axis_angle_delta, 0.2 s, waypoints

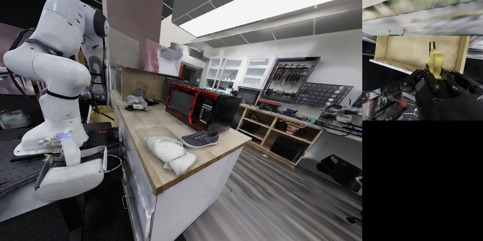R 480 -122 -84, 38 -31 -87, -93 -11 -36, 35. Camera -663 -128 317, 69 -62 -36, -60 -78 19

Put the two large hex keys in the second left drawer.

position: 2.6 -4.2 -7.7; rotation: -0.89 -0.45 0.11 6.8; gripper: 0.0
